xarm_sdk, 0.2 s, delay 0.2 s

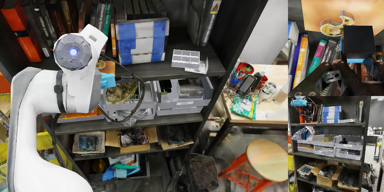R 484 283 611, 68 32 -66, -40 92 3, 36. Camera -16 3 1053, 63 8 -77, 13 -99 1
arm.set_servo_cartesian([484.3, 282.5, 610.7, 177.8, 48.7, -157.9])
arm.set_gripper_position(349)

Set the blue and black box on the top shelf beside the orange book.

arm.set_servo_cartesian([501.2, 340.1, 599.0, 176.7, 47.2, -160.3])
arm.set_gripper_position(0)
